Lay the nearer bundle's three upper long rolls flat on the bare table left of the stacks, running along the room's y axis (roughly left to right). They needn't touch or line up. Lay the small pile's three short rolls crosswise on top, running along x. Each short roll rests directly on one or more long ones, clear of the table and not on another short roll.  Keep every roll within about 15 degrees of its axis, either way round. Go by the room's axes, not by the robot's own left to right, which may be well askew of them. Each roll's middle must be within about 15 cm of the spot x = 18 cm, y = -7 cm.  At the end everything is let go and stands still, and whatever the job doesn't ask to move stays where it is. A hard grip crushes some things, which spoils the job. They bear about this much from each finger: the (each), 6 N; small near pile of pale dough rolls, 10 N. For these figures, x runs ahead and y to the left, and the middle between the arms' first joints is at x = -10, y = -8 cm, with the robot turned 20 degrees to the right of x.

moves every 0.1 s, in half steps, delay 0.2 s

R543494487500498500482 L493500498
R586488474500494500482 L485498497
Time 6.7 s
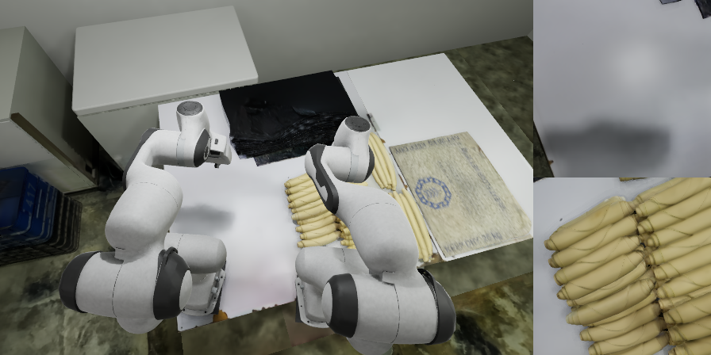C562 R563728371498600496600501490078e553639259 L448726383497600497599502488078e439638270

R637482457502490499495 L465496491
R667474444503488500510 L445494487
R677470434501488502500 L417490478
R674468431501486502500 L397486471
R671468433500486500500 L382486462
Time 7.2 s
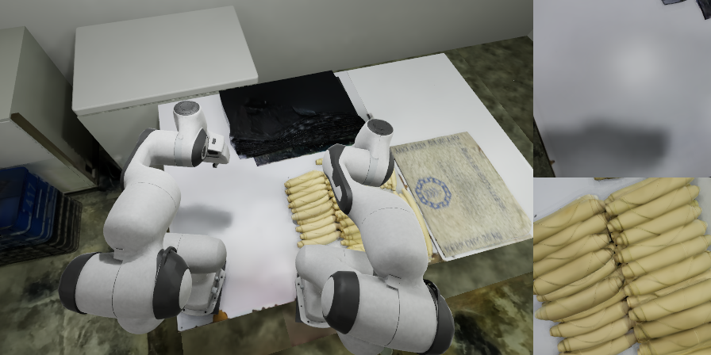C562 R585726366499600498600501495061e553639258 L444726383498600497599502489078e440639269

R671470436500486500500 L376484457
R670472439499486498500 L373486454
R671476440497486500500 L374488451
R677480444496484501500 L380490454
R679484447493484501500 L387490456
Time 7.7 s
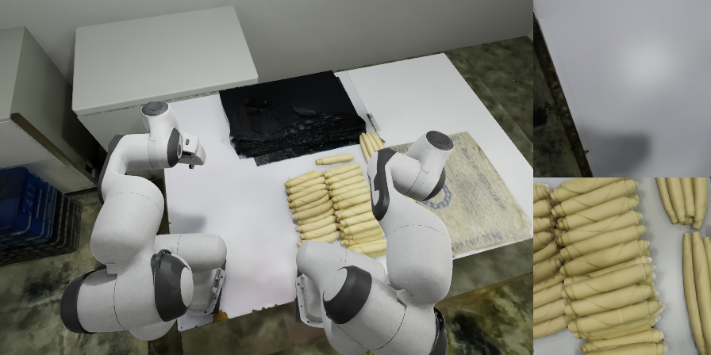C562 R616720354500600502600500502061e553640256 L422722379498600497599502489078e440641265

R683486449490486500500 L404490461
R684486451490486500500 L416490467
R668488456490486500500 L436490473
R652490461490488500500 L453492478
R601496480491492502493 L469494483
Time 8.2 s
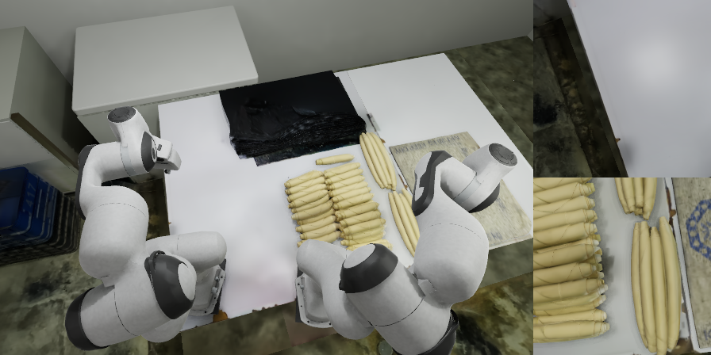C562 R651715342500600503599499511061e559637265 L405721373498600499599502490078e442642263

R554502498494494502493 L479498486
R521506511495496504500 L485498487
R504506515498496504505 L485500487
R499506511499496506500 L485500487
R501504507 L485500487
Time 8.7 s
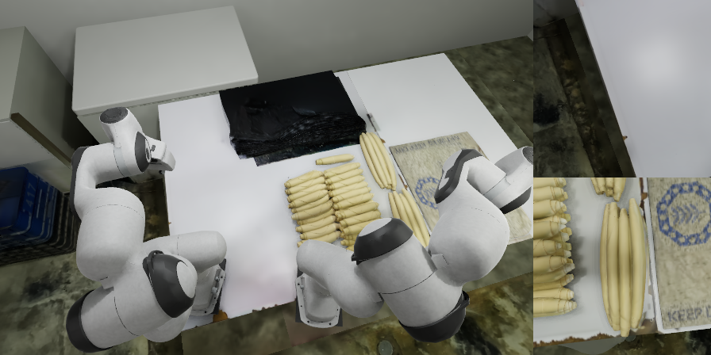C562 R661714340501600500599499513053e564635272 L403720373498600498599502489078e442642263

R502504503 L489500489
R503502500 L492500493
L498500497
hold
hold
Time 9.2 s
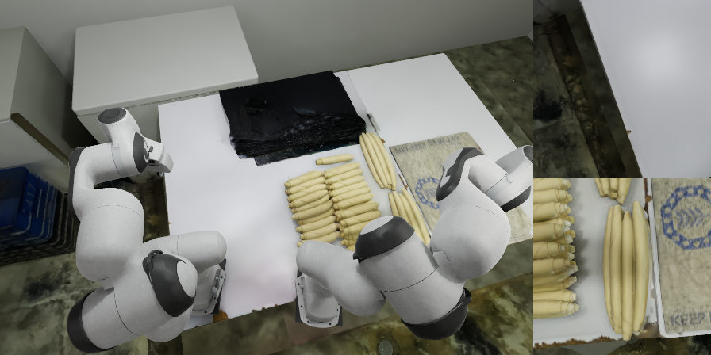C562 R661715341499600500599501514053e565635273 L401721371497600497599502489078e442642263

hold
hold
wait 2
R500500500500500500495
R500500500500500500495
hold
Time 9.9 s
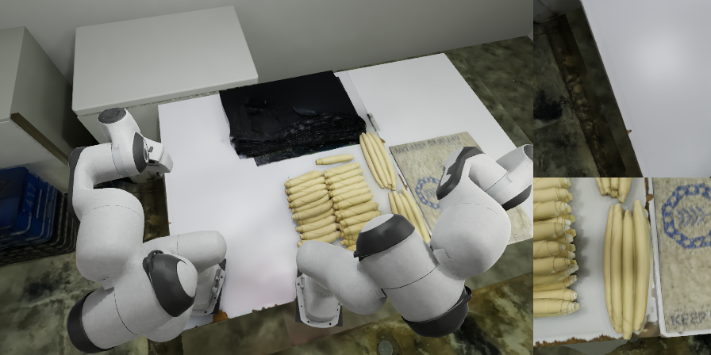C562 R661715341499600500599501514051e565634274 L401721371497600497599502489078e442642263

R500500500500500500505
hold
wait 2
R511526507499500506500
R522552516498500514500
R541588527496500524500
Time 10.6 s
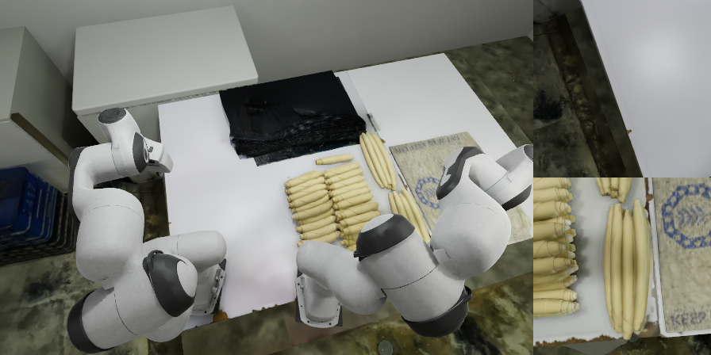C562 R661715341498600500599502514048e567634277 L401721371497600497599502489078e442642263

R560614535491500527500
R575630541486500528500
R583636542481498528500
R587646544478496530500
R590654544476496534500
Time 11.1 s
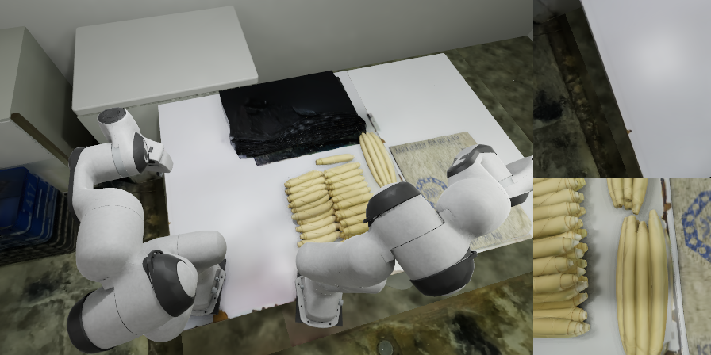C562 R666732347478598505597521515048e576637299 L401721371497600497599502489078e442642263

R586666539478496537500
R583676535482498539500
R562676525487498538500
R546670520490500533500
R521642511494500525500
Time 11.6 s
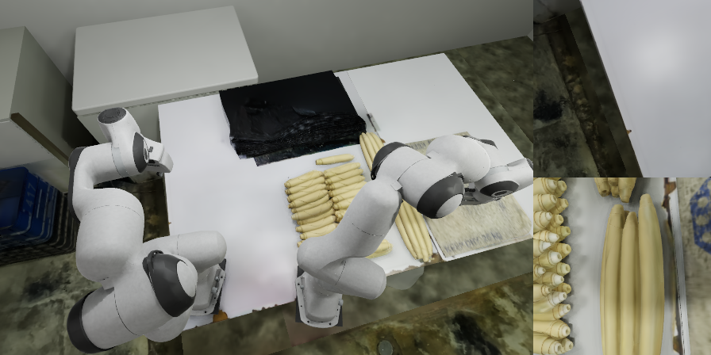C562 R678760356457590495589543514048e593656333 L402721371497600497599502488078e442642263

R502614506496502518500
R489580499497502510500
R481556495
R487530493
R495514491
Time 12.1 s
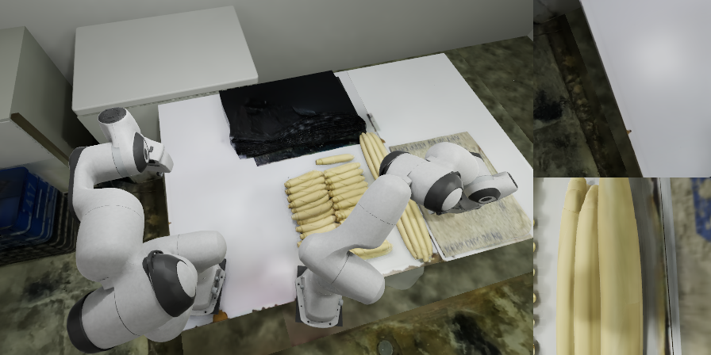C562 R677783358447584490583554513048e606674342 L402721371497600497599502488078e442642263

R499508488
R500506487503504498500
R500506487503504498500
R499506488
R495504491
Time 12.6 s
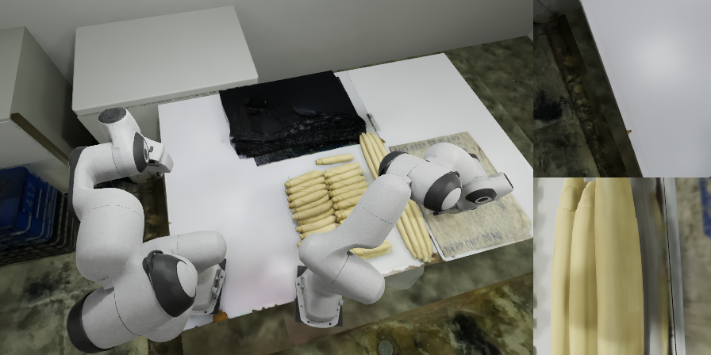C562 R677785358447584490583554513048e606675342 L402720371497600497599502488078e442642263

R494500495
R494494499
R495492504
R498492504
R498496501
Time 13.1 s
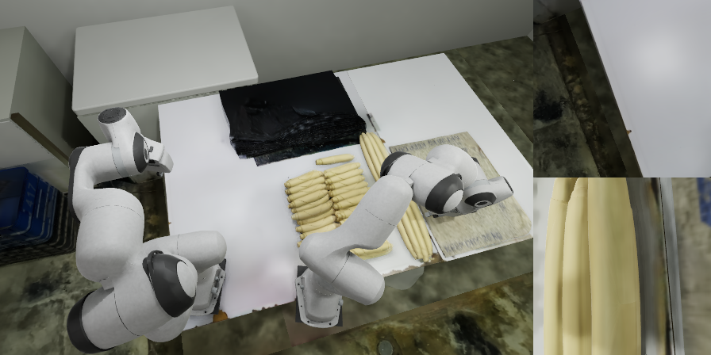C562 R677786357447584492583554512048e607674341 L402720371497600497599502488078e442642263

hold
R500504497
R500504497
R502504499
R502504499
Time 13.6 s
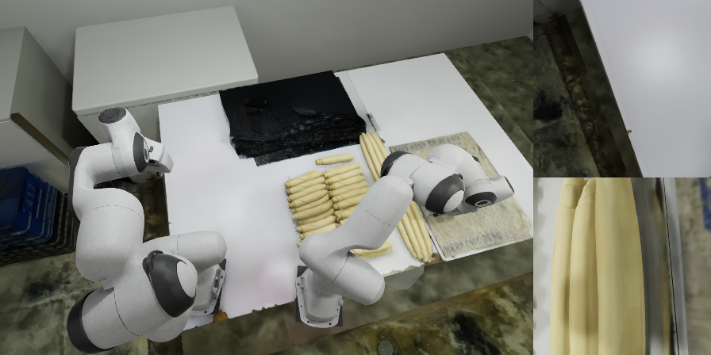C562 R676785357447584493584554513048e606673341 L402720371497600497599502488078e442642263

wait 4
R490520497
R479536496
R471548495
R465552494
R471546495
R476538498
R484526499
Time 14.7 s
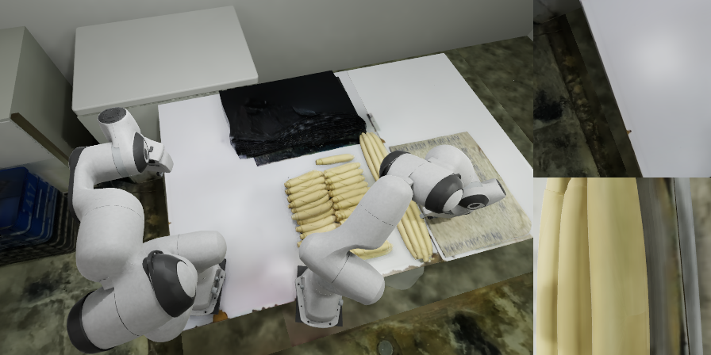C562 R672792356447584491583554512048e606674342 L402720371497600497599502488078e442642263

R488520501
R495512504
R498506504
R499504506
R499504506
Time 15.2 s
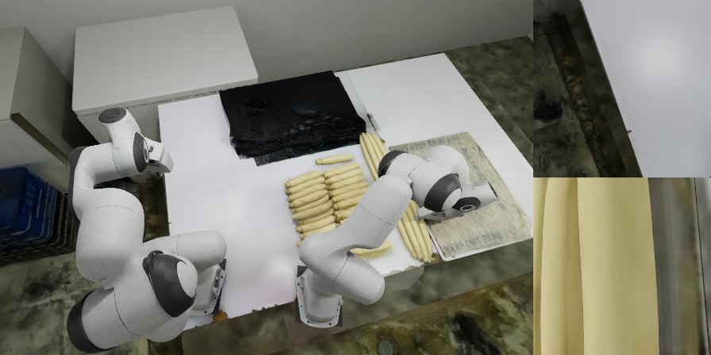C562 R670795355447584490583554512048e606675343 L402720371497600497599502488078e442642263

R499504506503502500494
R499504506503502500494
R500502503
R500502503
R500502500
hold
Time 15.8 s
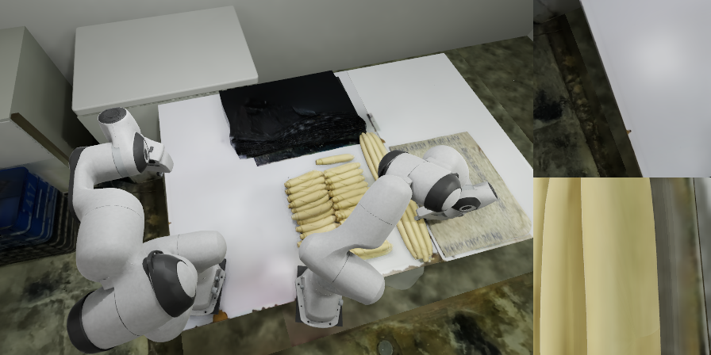C562 R670796356447584492583554512041e606675343 L402721371497600497599502488078e442642263

hold
hold
hold
hold
hold
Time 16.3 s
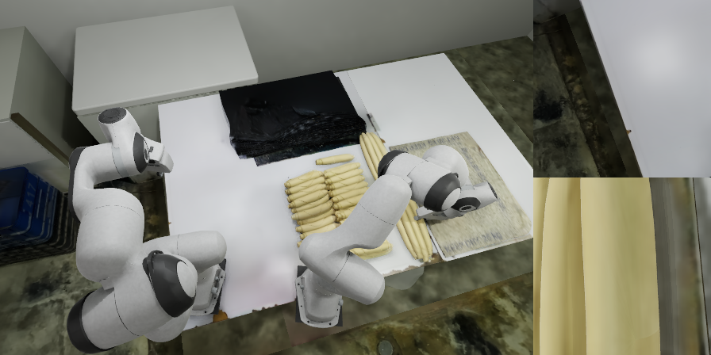C562 R670796356447584492584554512041e606675343 L402721371497600497599502488078e442642263

R502500499500500500495
R502500499500500500495
hold
hold
hold
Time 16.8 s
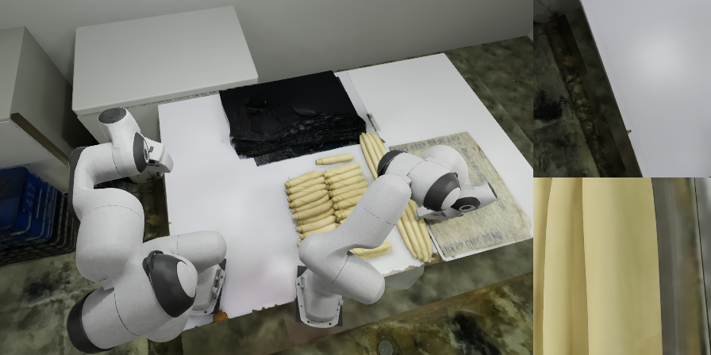C562 R669796356447584492583554512036e605675343 L402721371497600497599502488078e442642263

hold
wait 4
R502502499500500500512
R502502499500500500512
R500500500501500502507
hold
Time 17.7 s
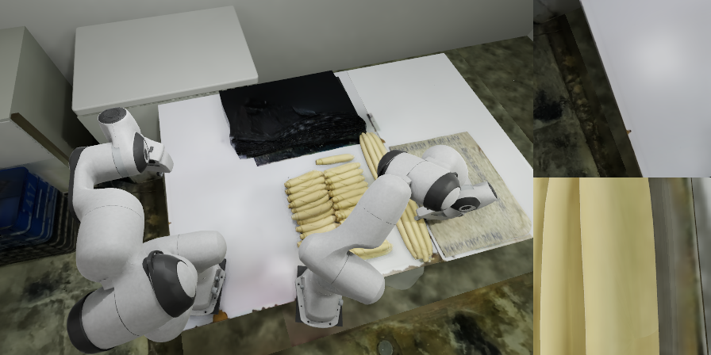C562 R670796356448585492584553512048e605675343 L402721371497600497599502488078e442642263

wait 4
R497500500
hold
hold
hold
R497500502500500500494
R497500502500500500494
hold
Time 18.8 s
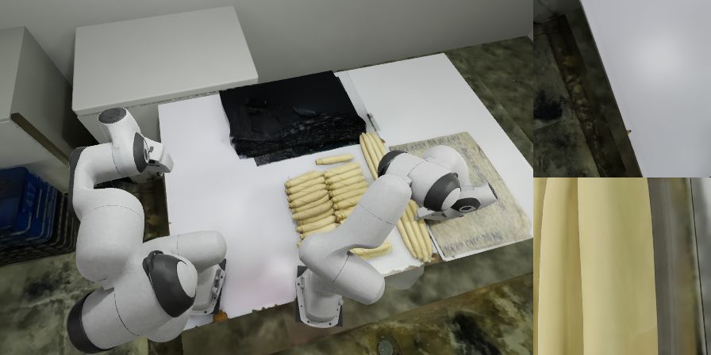C562 R670796355447584492583554512043e606675343 L402721371497600497599502488078e442642263

hold
hold
hold
hold
hold
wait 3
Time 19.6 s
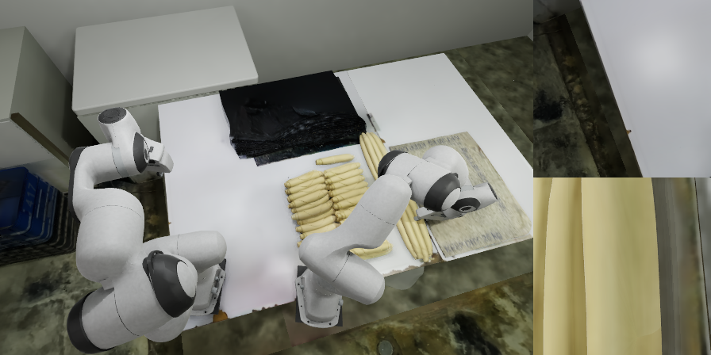C562 R669796356447584492583554512040e606675343 L402721371497600497599502488078e442642263

hold
R498500501500500500496
hold
hold
hold
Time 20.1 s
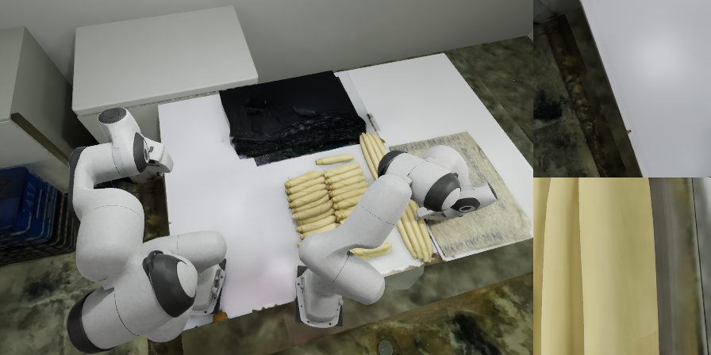C562 R669796356447584493583554513036e606675343 L402721371497600497599502488078e442642263

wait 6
R500486500
R500470500
R500446500
R500422500
R493386498
R485358494
R458358495496502505500
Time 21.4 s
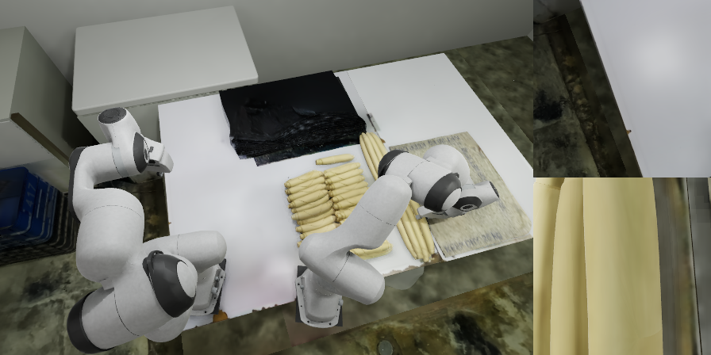C562 R671792357449586493585552514036e604672341 L402721371497600497599502488078e442642263

R434368493495504506500
R434406490495504506500
R445442484495502506500
R461466479493502508500
R476480473492502506500
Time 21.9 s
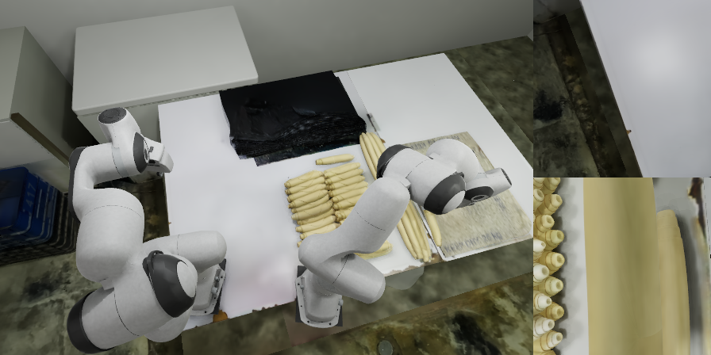C562 R666773361449586495585551514036e598661337 L402721371497600497599502488078e442642263

R486484473491502505500
R489482476492500503500
R489482483495500504500
R489482493
R492486499
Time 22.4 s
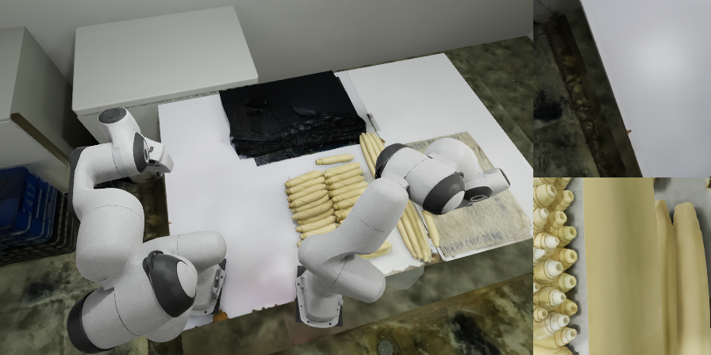C562 R664772357448585492584553512036e596659336 L402721371497600497599502488078e442642263

R496490501
R497496500
hold
hold
R502504499
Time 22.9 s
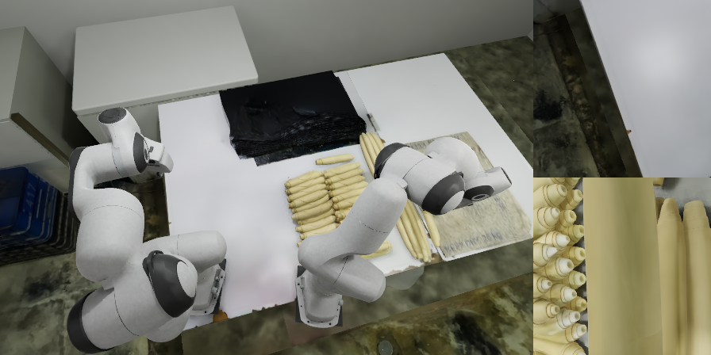C562 R663770357447584492584553512036e595658335 L402721371497600497599502488078e442642263

R503504500
R503502500
R504502502
R504502502
R504502502
R504502502
R468502515499490498500
R431502526500480497500
R380502545502468496500
R339498559504458495500
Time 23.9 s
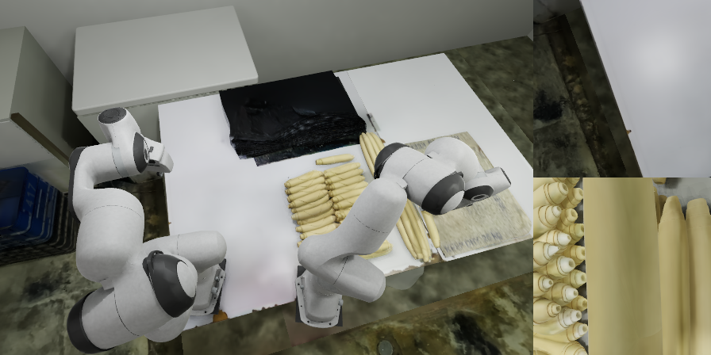C562 R661771358447584490583554514036e593656335 L402721371497600497599502488078e442642263

R312494565505452494500
R303490562507450492500
R305488558508452494500
R310488552508454494500
R316490547508454494500
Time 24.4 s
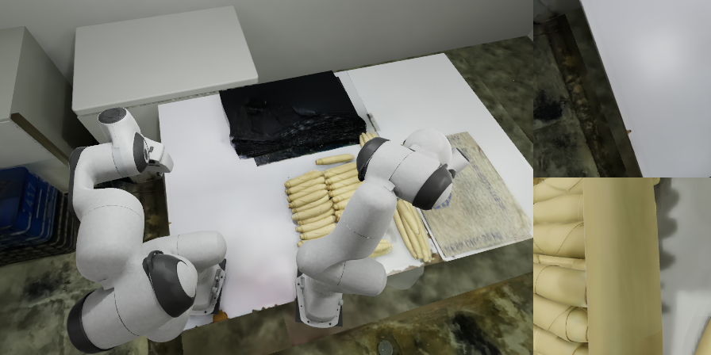C562 R627772372455586474575552541036e578648333 L402721371497600497599502488078e442642263

R318492543508454494500
R319494534509452493500
R317496528509452493500
R315496517509452493500
R317498508508452494500
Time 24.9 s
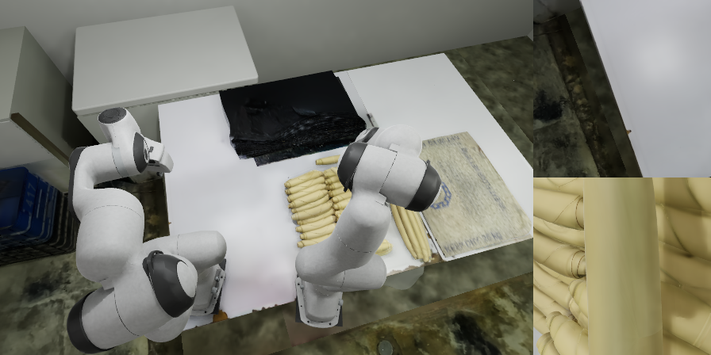C562 R595771380466587465561549562036e567641327 L402721371497600497599502488078e442642263

R318498494508452494500
R319500486509452495500
R321502472509452495500
R323504460510454497500
R326504448510454497500
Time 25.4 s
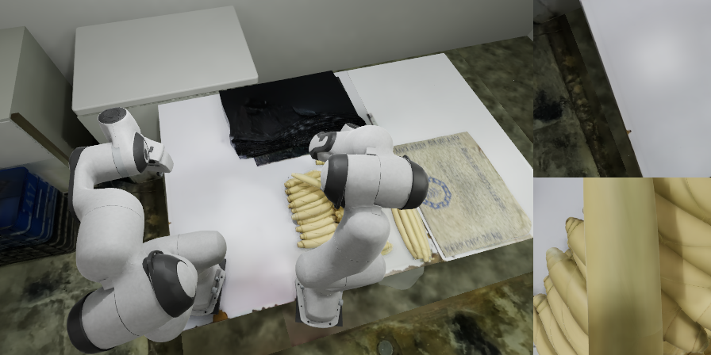C562 R559772381480589459538545580036e557638321 L402721371497600497599502488078e442642263

R329506440510456497500
R334506429510456497500
R336506422512458499500
R335508418510458500500
R337508417511460501500
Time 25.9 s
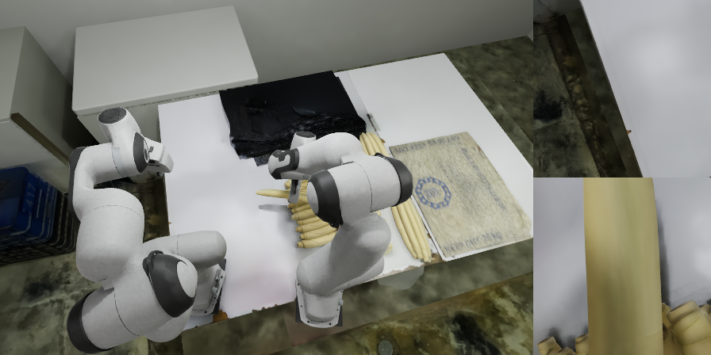C562 R523775368497591459509541591036e547637316 L402721371497600497599502488078e442642263

R334512416510462503500
R332516418508462504500
R351542428506468505500
R368572441504472505500
R405596465501482504500
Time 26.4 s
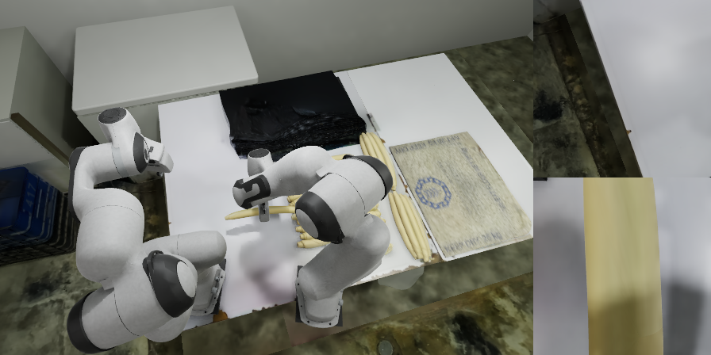C562 R496776353507594466485535592036e539638314 L402721371497600497599502488078e442642263

R433610486497490502500
R460604503
R474592512
R478572514
R482556516
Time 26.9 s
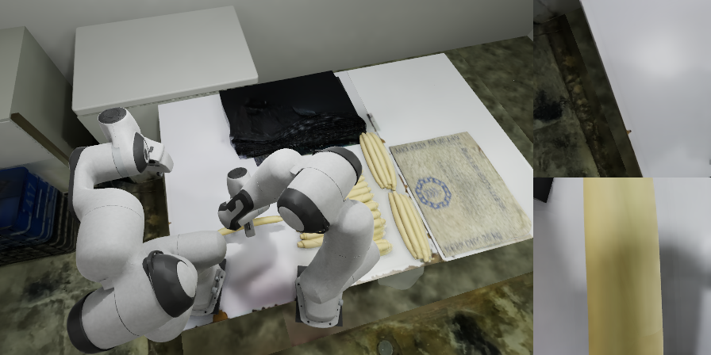C562 R485790347509594467475534591036e530643321 L402721371497600497599502488078e442642263

R485542517
R487534515
R488524514
R490518513
R490514513
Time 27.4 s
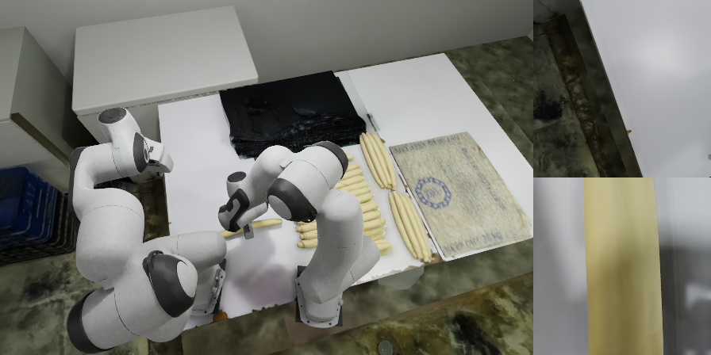C562 R484797347509594466475535590036e526648328 L402721371497600497599502488078e442642263

R490514513
R490514513
R490514513
R490514510500502500508
R492512506500502500508
R494508502500502500505
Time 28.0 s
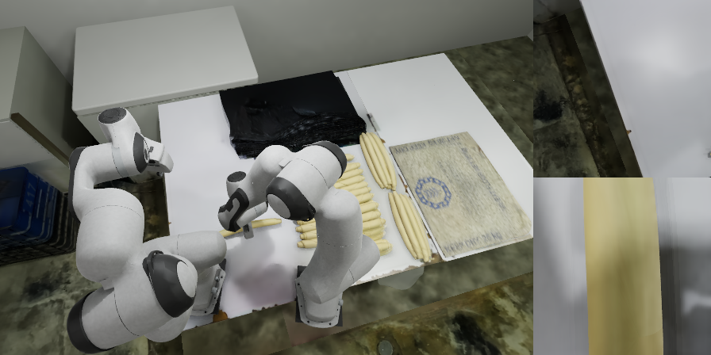C562 R483798348509594467476534591039e525649329 L402721371497600497599502488078e442642263

R497504500
hold
hold
hold
hold
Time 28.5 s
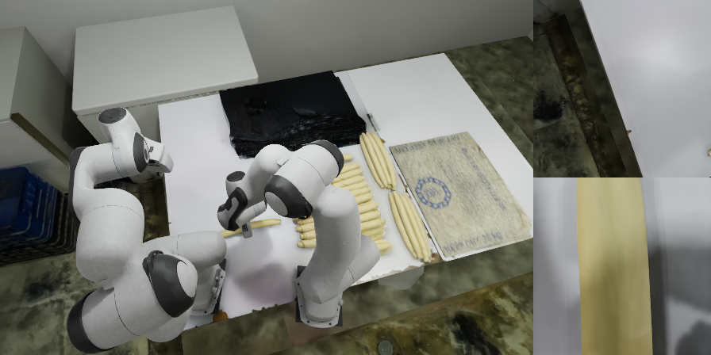C562 R482799349508594467477534591044e525649329 L402721371497600497599502488078e442642263

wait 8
R504498499
R504498499
R504498499
R504478502
R502458503
R506424508
R509394508
R540366522499510498500
R570350534497518500500
R616374549498530501500
R653404556498540501500
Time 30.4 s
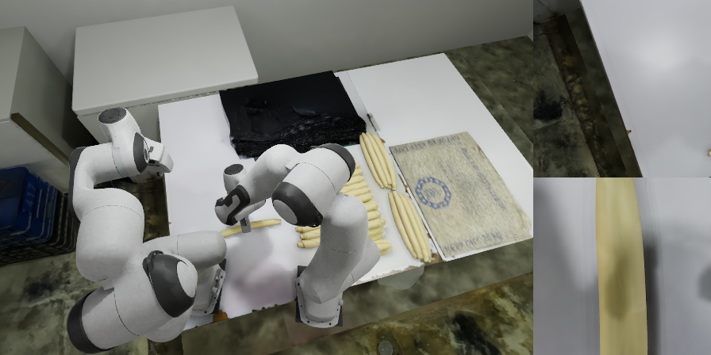C562 R484784353509594467479534592044e532643321 L402721371497600497599502488078e442642263

R675440559498544504491
R681466557496544505491
R677478558495544506500
R669480558495544506505
R667480558496544505500
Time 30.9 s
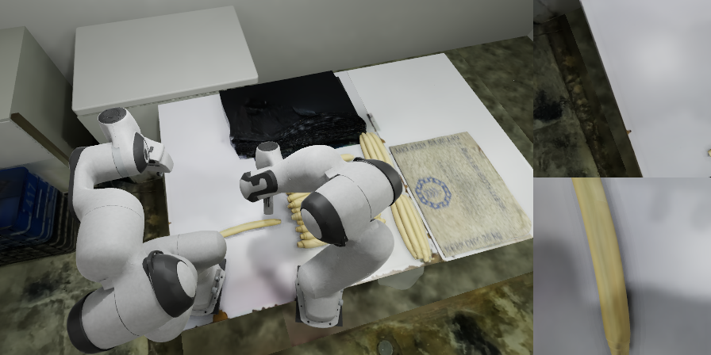C562 R514771367500595469506531595035e546635310 L402721371497600497599502488078e442642263

R667476558498542504500
R672476552498542504500
R672474549498540504500
R676474541496540505500
R678476534495540504500
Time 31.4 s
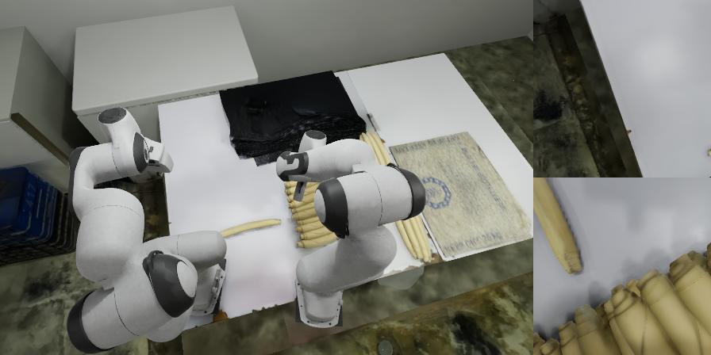C562 R546769378490595471535530589035e555635310 L402721371497600497599502489078e442642263

R680480523494540505500
R682486516494540505500
R685494503492540506500
R686500495492540506500
R686506482492538506500
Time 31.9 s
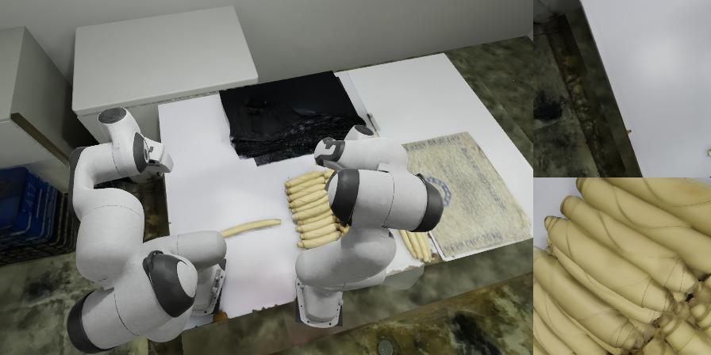C562 R579765381481595476560531574035e562635310 L402721371497600497599502489078e442642263

R684508473492536509500
R680510461492536509500
R677512454493536511500
R674512451494536512500
R672514448495536514500
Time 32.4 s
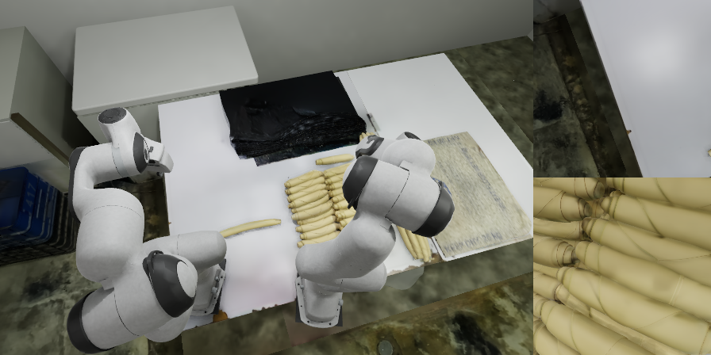C562 R614764374474595480578532554035e570637314 L402721371497600497599502489078e442642263

R672514448497534515500
R674516446497534515500
R675516448498534514500
R676518450498536514500
R666538450499534516500
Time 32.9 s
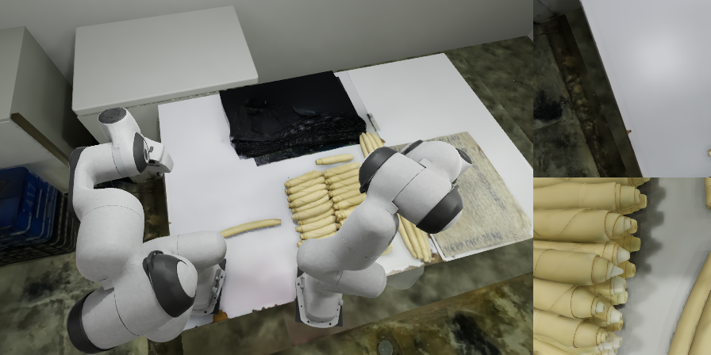C562 R645764361467593486588536532035e581642321 L402721371497600497599502489078e442642263

R653558449501532514500
R601588464503522513500
R551610478503514513500
R508608497503504510500
R486596511505500509500
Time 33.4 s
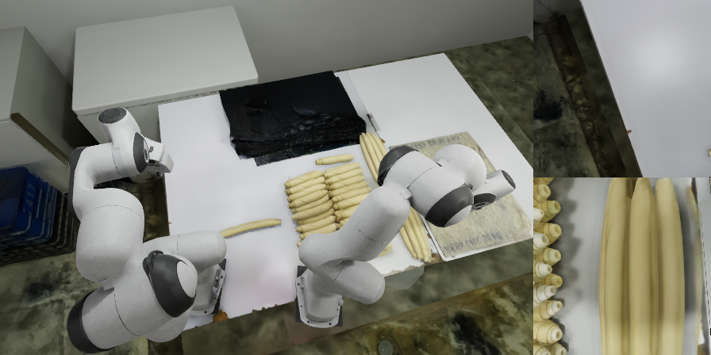C562 R670772348461592493591540511035e594652328 L402721371497600497599502489078e442642263

R486562518506498505500
R492534516508498504500
R501516512510498503500
R503506510510500503500
R502506509511500504500
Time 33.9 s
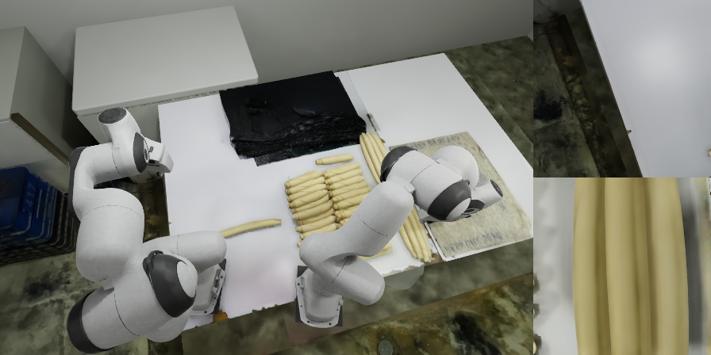C562 R668783349459591490590542510035e599659333 L402721371497600497599502489078e442642263

R502506509511500504500
R502506506508498504500
R502506503505498504500
R502506503
R502504503
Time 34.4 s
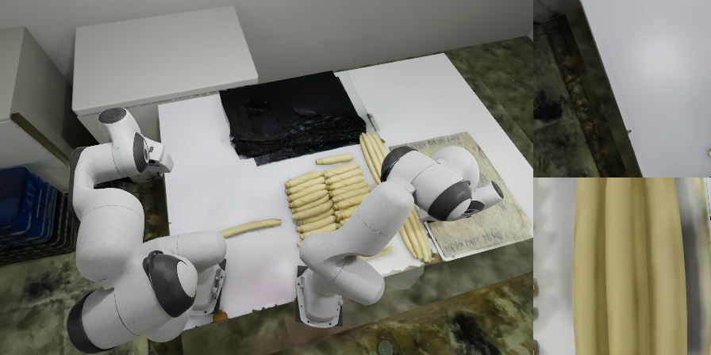C562 R668783349458591494590542512035e599659332 L402721371497600497599502489078e442642263

R501504502
hold
hold
hold
hold
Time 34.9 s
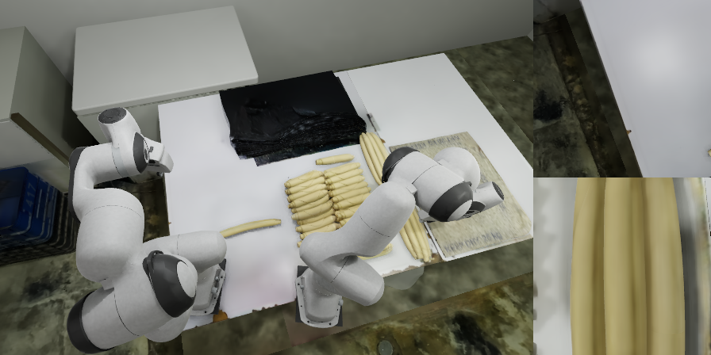C562 R668784350458590494590543513035e600659332 L402721371497600497599502489078e442642263

hold
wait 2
R494516499
R492536499500496500500
R485548497
R482556496
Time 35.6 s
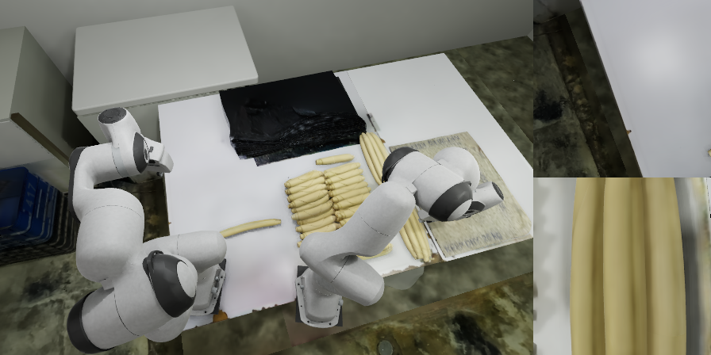C562 R667785350457590494589544513035e601660333 L402721371497600497599502489078e442642263

R485552497
R486544495
R488532494
R489524496
R492514496
